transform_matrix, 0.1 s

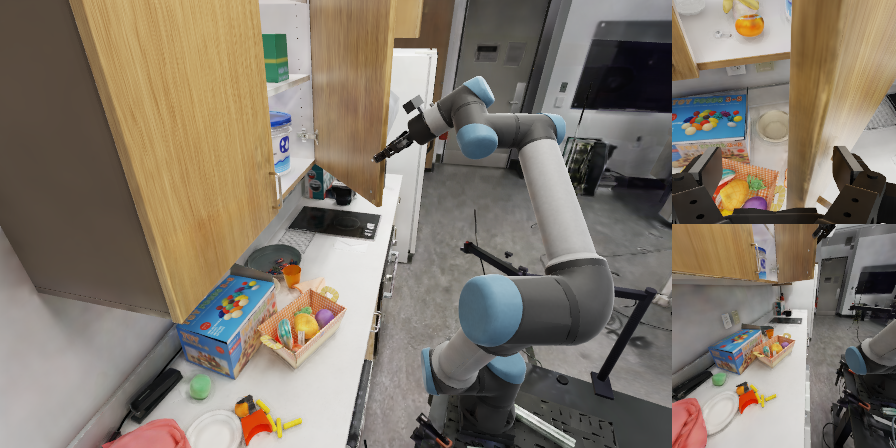R 378 -239 865, 77 -15 -62, -19 -98 0, 70. Camera 282 697 1168, 21 -84 -49, -97 -24 0
matrix: 0.609 -0.192 0.770 0.378 -0.122 -0.981 -0.148 -0.239 0.784 -0.003 -0.621 0.865; gripper: 0.070

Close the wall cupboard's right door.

matrix: 0.610 -0.176 0.772 0.391 -0.110 -0.984 -0.137 -0.227 0.785 -0.001 -0.620 0.864
